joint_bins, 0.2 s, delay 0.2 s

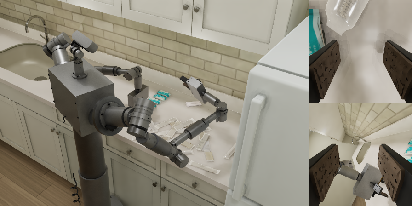R joints 138 -105 -63 -59 85 88 -21, 553 -25 291, 0 100 1, 50 1 -87, 42. L joints 48 91 -48 -98 -42 105 -1, 377 182 29, -1 1 -100, -95 -33 0, 47. Camera -553 -1268 1275, 48 67 -56, 81 -59 0

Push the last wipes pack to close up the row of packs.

128 128 128 128 128 128 128 136 126 127 126 134 126 126 133 153
